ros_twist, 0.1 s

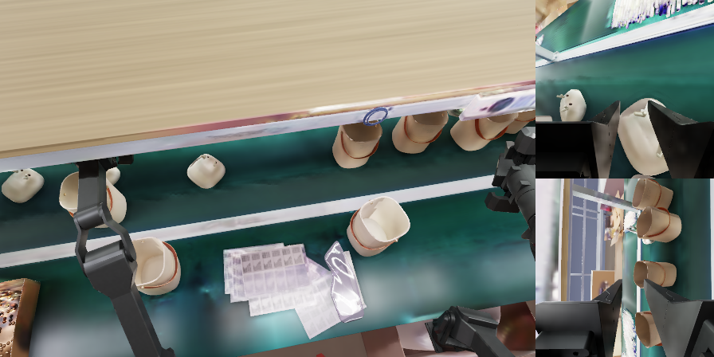R 314 -440 293, 86 -37 -34, -38 -3 -93, 25. L 607 517 79, 50 51 -70, 15 -85 -51, 32. Camera 55 101 822, 46 -8 -88, -17 -99 0

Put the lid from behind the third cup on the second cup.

right_twist: {linear: {x: 0.000, y: 0.000, z: 0.000}, angular: {x: 0.00, y: 0.00, z: 0.00}}
right_gripper: {position: 0.025}
left_twist: {linear: {x: -0.010, y: -0.010, z: -0.015}, angular: {x: -0.03, y: 0.07, z: 0.00}}
left_gripper: {position: 0.032}
